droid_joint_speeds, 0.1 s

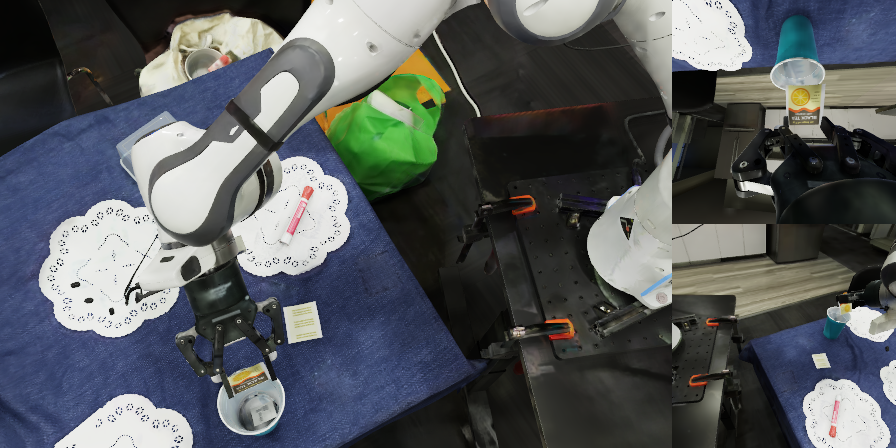R joints -37 50 36 -99 26 119 -129, 600 124 201, -18 78 -60, -97 -24 -3, 56. Camera 515 322 1090, -6 -42 -91, -99 15 0

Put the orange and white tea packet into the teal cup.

[0.01, 0.06, 0.00, 0.02, 0.01, 0.01, -0.01, 0.83]
